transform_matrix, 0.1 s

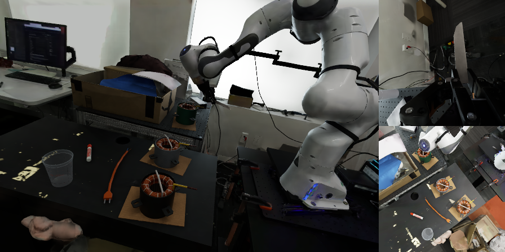R 362 -455 256, -55 -42 -72, 11 82 -57, 19. Camera 406 577 572, 6 -90 -44, -98 -14 16
matrix: -0.830 0.115 -0.546 0.362 0.392 0.816 -0.425 -0.455 0.397 -0.566 -0.723 0.256; gripper: 0.019

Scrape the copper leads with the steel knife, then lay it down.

matrix: -0.749 -0.363 -0.555 0.356 -0.101 0.890 -0.445 -0.459 0.655 -0.277 -0.703 0.257; gripper: 0.000
